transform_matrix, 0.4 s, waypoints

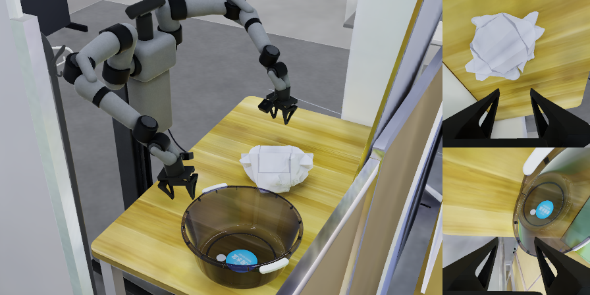R 424 -374 215, 20 5 -98, 93 30 21, 66. L 472 172 235, 0 0 -100, -98 22 0, 57. Camera 1215 -1346 1250, -46 69 -56, 83 55 0
right matrix: -0.302 0.931 0.203 0.424 0.953 0.299 0.048 -0.374 -0.016 0.208 -0.978 0.215; gripper: 0.066
left matrix: -0.216 -0.976 0.003 0.472 -0.976 0.216 0.005 0.172 -0.005 -0.002 -1.000 0.235; gripper: 0.057

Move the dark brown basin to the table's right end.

right matrix: -0.296 0.934 0.199 0.418 0.955 0.290 0.060 -0.375 -0.002 0.208 -0.978 0.219; gripper: 0.068
left matrix: -0.207 -0.978 -0.006 0.470 -0.978 0.207 0.002 0.174 -0.001 0.006 -1.000 0.241; gripper: 0.058
